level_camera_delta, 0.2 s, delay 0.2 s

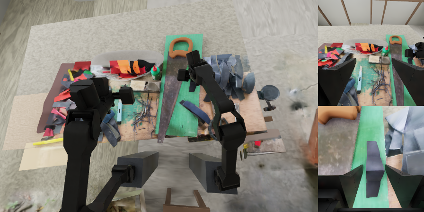R 128 745 370, 8 92 39, 99 -1 -17, 53. L -227 495 219, 2 63 78, 100 -2 -1, 85. Camera 778, -10 96 27, 99 10 0

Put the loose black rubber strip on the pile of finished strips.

R501504502495500501477 L500500500500500500501
